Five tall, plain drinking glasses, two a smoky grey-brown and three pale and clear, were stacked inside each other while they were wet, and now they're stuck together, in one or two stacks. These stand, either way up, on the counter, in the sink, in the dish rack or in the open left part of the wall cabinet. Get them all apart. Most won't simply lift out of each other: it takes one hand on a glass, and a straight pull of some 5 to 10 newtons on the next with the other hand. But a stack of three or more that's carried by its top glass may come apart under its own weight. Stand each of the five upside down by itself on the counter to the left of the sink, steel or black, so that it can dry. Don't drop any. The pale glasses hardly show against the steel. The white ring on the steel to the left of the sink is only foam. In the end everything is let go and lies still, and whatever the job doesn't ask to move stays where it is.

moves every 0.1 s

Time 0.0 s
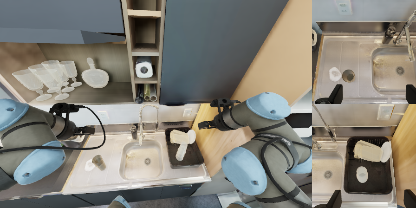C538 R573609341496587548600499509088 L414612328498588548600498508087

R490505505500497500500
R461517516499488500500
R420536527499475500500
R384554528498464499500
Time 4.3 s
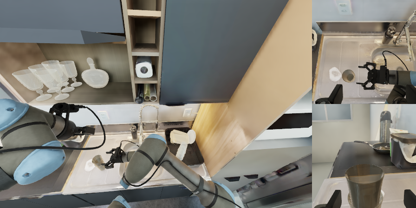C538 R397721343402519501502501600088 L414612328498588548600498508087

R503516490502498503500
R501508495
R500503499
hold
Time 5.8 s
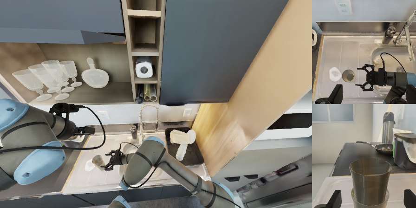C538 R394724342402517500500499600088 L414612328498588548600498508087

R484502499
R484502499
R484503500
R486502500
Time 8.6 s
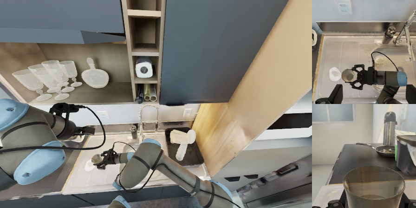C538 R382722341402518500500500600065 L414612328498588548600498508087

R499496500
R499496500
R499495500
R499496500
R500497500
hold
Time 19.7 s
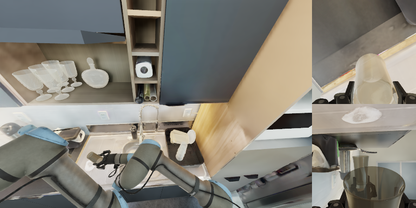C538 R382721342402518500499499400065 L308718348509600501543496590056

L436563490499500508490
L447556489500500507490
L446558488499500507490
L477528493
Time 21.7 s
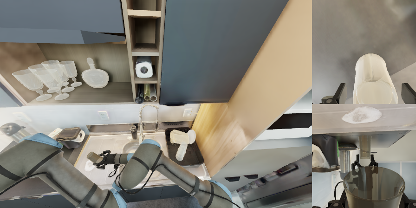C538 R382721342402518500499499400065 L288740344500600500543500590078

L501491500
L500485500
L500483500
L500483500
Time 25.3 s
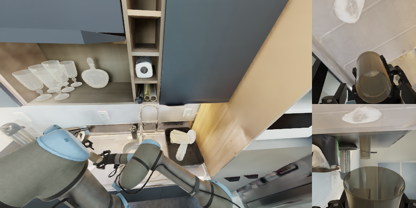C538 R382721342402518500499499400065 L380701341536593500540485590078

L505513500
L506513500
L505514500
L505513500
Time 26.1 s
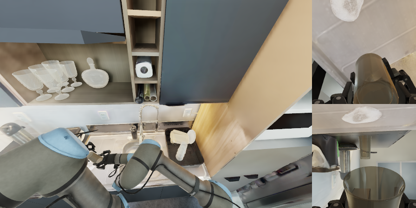C538 R382721342402518500499499400065 L383708341536593500540485590060

L500501500500500500460
L500501500500500500460
L500501500500500500460
R500500499500500500522 L500501500500500500460
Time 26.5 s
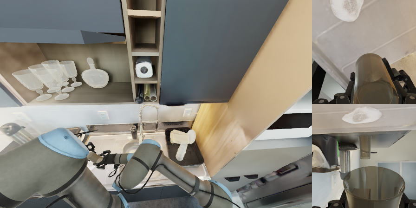C538 R382721342402518500499499400065 L382708341536593500540485590056

R500500499500500500522
R500500499500500501522
R500500500500500500517
R504500500 L497500500
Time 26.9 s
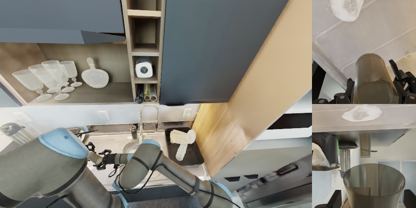C538 R382720342401517501499499400087 L382708341536593500540485590056

R508502499 L493500500
R507499500 L492500500
R507498500 L492499501
R507498501 L493499501
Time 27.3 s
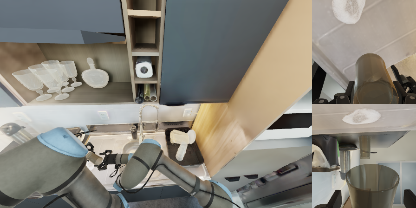C538 R384721341402518500499499400087 L380708341536593500540485590056

R508497500 L492499501
R507497501 L493499500
R505498500 L495499500
R504499501 L495499500
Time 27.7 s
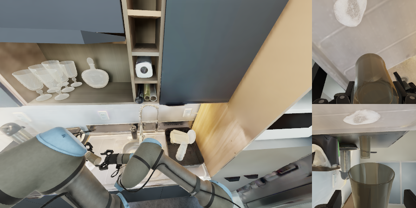C538 R386720341402518501499499400087 L378708341536593500540485590056

R504499500 L495500500
R505498500 L494500500
R505498500 L495500500
R504498501 L495499501
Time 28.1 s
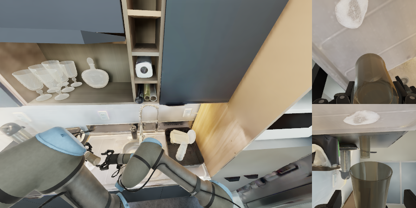C538 R388720341402518500499499400087 L377708341536593500540485590056

R504499501 L496499501
R504499501 L496499501
R503499500 L497499500
R503498500 L496499500
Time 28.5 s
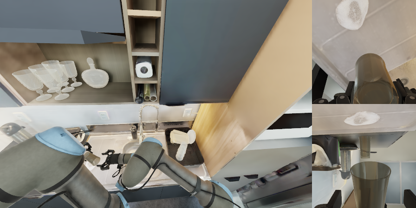C538 R389720341402518501499499400087 L376708342536593500540485590056

R503498500 L496499500
R503498500 L496499500
R503499501 L497500500
R503499500 L497500500
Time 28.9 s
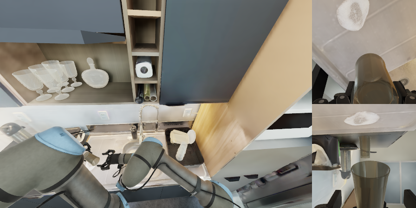C538 R390720341402518500499499400087 L375708341536593500540485590056

R503499501 L496500501
R503498500 L496499501
R503498501 L496499501
R503498500 L497499500
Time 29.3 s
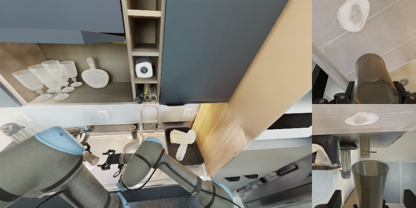C538 R391719341402518500499499400087 L373708341536593500540485590056

R502499500 L498499500
hold
hold
hold
L490504510500500503490
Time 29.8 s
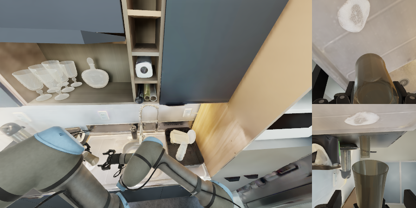C538 R391719341402518501499499400087 L373708342536593500540485590056

L468518534499500509490
L443538567498501516490
L431556592498501521490
L435564602500500523490
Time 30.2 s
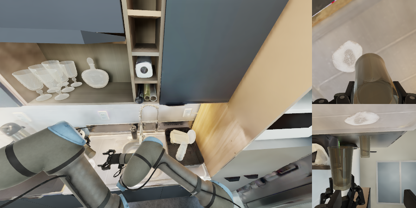C538 R391719341402518500499499400087 L356719361520598498543493590056

L451561593502499521490
L471544565502499514490
L488522530501500506490
L497506508
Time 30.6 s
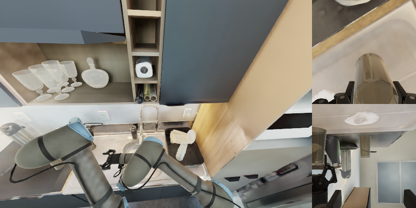C538 R391719341402518500499499400087 L343736386500600500543500590056

hold
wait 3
R500500500486502500500 L501503500
R500500500473505501500 L501505500
R500500500453508501500 L500507500
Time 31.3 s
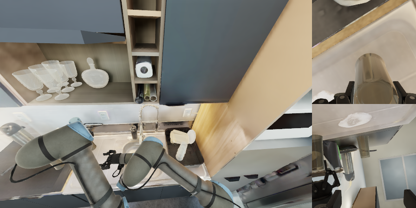C538 R391719341401517500496478403087 L343737387500600500543500590056

R500501501444510500500 L500508500
R500502500437511500500 L501506500
R499501500438511500500 L501504500
R499500500438511501500 L500501500500500500522
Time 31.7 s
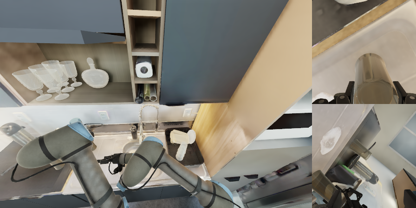C538 R391719342402517501486423437087 L343738387500600500543500590056

R499500499437511500500 L500501500500500500522
R500500499437511500500 L501500499500500500522
R500500499437511500500 L501499500500500500517
R499501499440510501500 L500495500
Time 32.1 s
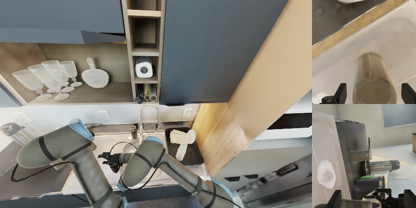C538 R391719341402518500483402512087 L343739386500600500543500590078

R500501500444510501500 L500490501
R500501501460507500500 L499489501
R500502500467506500500 L499490500
R500501500471505500500 L499491500
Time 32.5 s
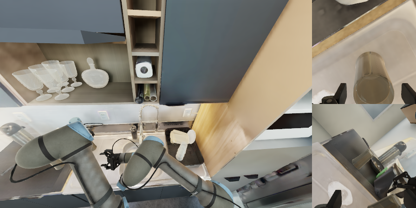C538 R391719342402517500487425564087 L343736386501600500543500590078

R500500500468506500500 L499490500
R500501500471505500500 L500491500
R500501500481503500500 L500493500
R499501500486502500500 L500493501
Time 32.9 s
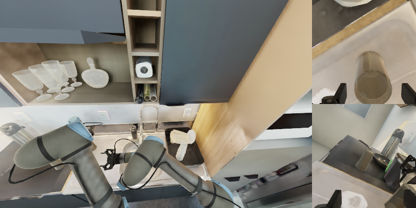C538 R391719341401517500492453588087 L343733386500600500543500590078

R499501500490502500500 L499494501
R500502500488502500500 L500493500
R500502500489502500500 L499493501
R500502499490502500500 L500493500
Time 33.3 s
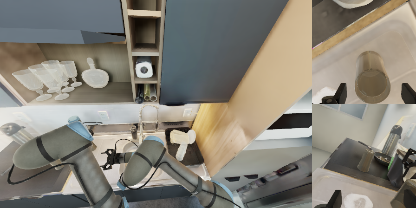C538 R391719341401517500494465594087 L343732386500600500543500590078

R500502500491502500500 L500495500
R500503500492501500500 L499494500
R500503499493501499500 L500496500
R500503500496501499500 L500495500
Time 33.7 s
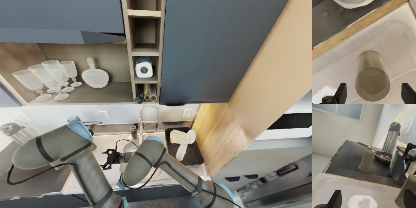C538 R391718341401517500496474596087 L343731386501600500543500590078

R500503500 L499495501
L499495500
L499495500
L500495500
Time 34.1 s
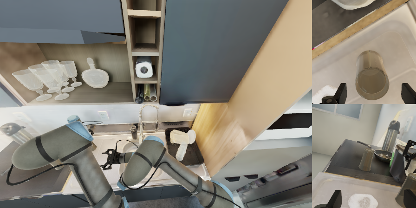C538 R391719342402518501496475597087 L343730387500600500543500590078

L500495500
L500496500
L500496500
L499495500
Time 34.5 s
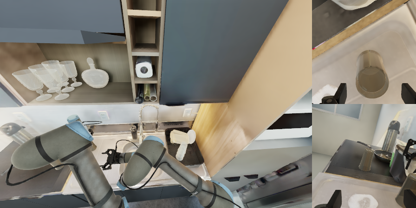C538 R391719342402518501496475597087 L343729386501600500543500590078

L500496500
L499496501
L499498501
L499498501
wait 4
R504501501
R514504504498501498500
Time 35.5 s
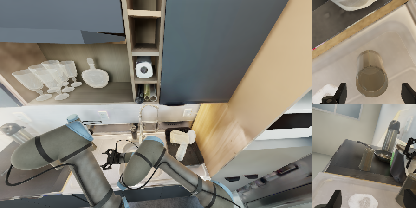C538 R392720342402518501496475597087 L343728387500600500543500590078

R531509507497502496500
R549512510496503493500
R564512511495504491500
R577512509494506490500
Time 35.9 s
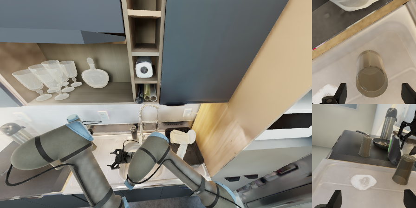C538 R406724344403526503498480598087 L343728387500600500543500590078

R588512505492507489500
R597510498491507488500
R603507491489507487500
R606503482489508488500
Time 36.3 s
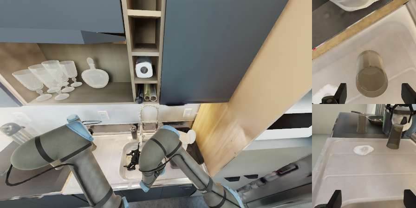C538 R440729344409541507504491600087 L343728387500600500543500590078

R606499474488508488500
R603494467488508489500
R597490462488507490500
R589487458488507491500
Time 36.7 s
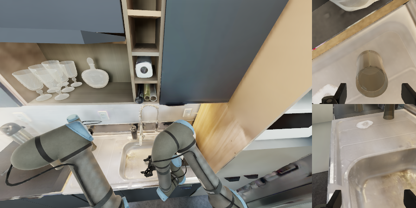C538 R477729333417555509514506599087 L343728387500600500543500590078

R578485457489506493500
R566483458490506494500
R553485463492505495500
R539486471494504496500
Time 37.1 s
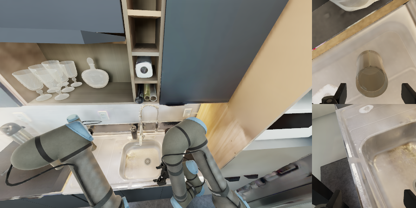C538 R505723317423564507523518596087 L343728387500600500543500590078

R523491482496502498500
R510495492
R502498498
hold
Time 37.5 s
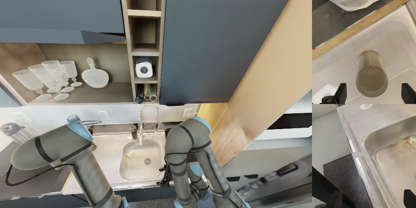C538 R509722314424565506524520595087 L343728387500600500543500590078

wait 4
R506498507501503500500
R524497524503510499500
R551495545506521498500
R578492560508530497500
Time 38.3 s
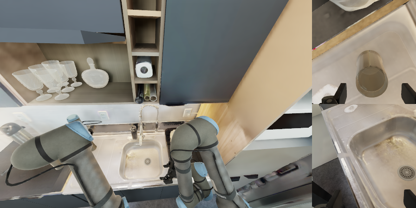C538 R520720324427565521539515591087 L343728387500600500543500590078

R599490561509536496500
R611489554509537495500
R610489540508535495500
R595490525506529495500
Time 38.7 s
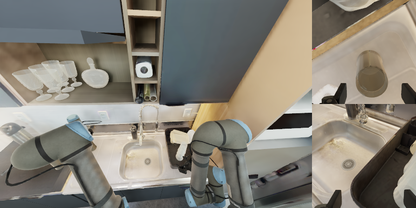C538 R557717342448565556575503566087 L343728387500600500543500590078

R564492513504519497500
R530496504502509498500
R508499501
hold
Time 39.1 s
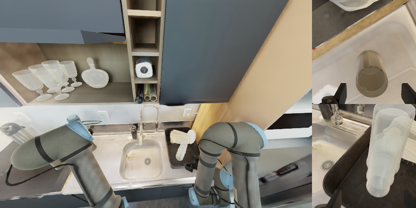C538 R569715344457564563583500556087 L343728387500600500543500590078

hold
hold
R500504504501501501500
R499506508502502501500
R499507512504503502500
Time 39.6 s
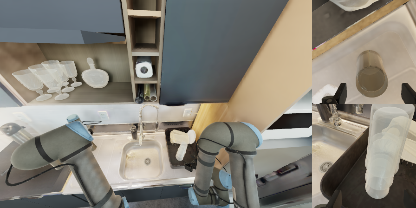C538 R569716345457563565583500555087 L343728387500600500543500590078

R498507513504503502500
R498508513504503503500
R498509513504503503500
R498509513504503502500
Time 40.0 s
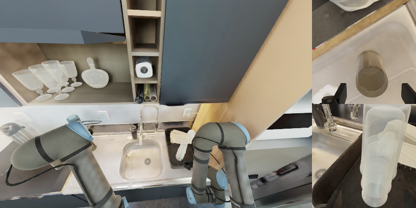C538 R568719350458558570586500552087 L343728387500600500543500590078

R498509514504503502500
R498508514504503502500
R498508513504503503500
R498508513504502502500
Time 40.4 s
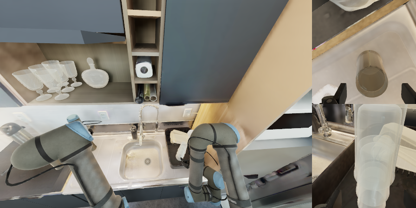C538 R567722355459553574587500549087 L343728387500600500543500590078

R498508513503502502500
R497508513502502501500
R495508513502502501500
R494508512
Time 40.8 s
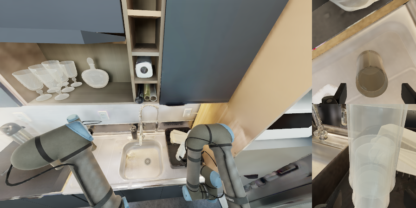C538 R566725360460550577588500547087 L343728387500600500543500590078

R494508512
R494508512
R493508512
R494508511
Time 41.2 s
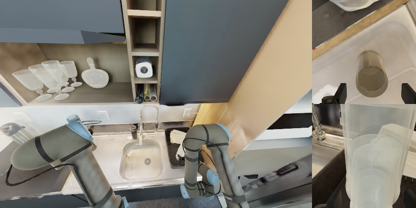C538 R564727364460550577589499546087 L343728387500600500543500590078

R494507510
R497505507499500500460
R498503504499500500460
R500501501500500500460
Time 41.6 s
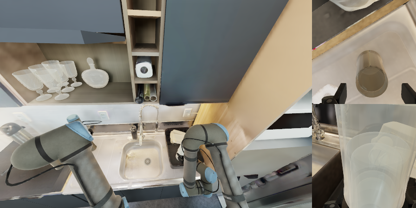C538 R563729366460551576589500546069 L343728387500600500543500590078

R499499501501500501460
R500499500501500501460
R500499500500500500460
R500495500500500500460
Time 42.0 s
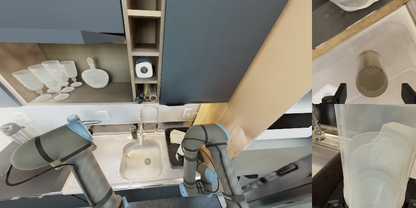C538 R563729366460550577589500546066 L343728387500600500543500590078

R500491501
R499486501
R500485500
R500484499
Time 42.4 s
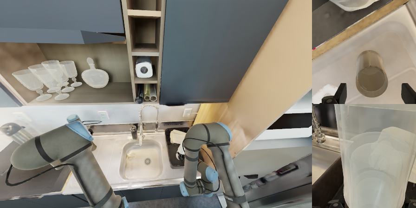C538 R563725366460550577589500546066 L343728387500600500543500590078

R500484500
R500484500
R500484500
R500484500
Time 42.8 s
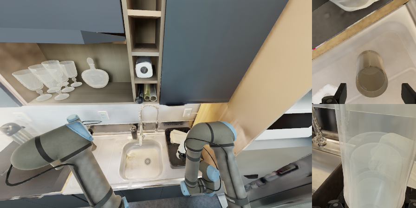C538 R563720366460550577589500546066 L343728387500600500543500590078

R499484500
R499484500
R500484500
R500483500
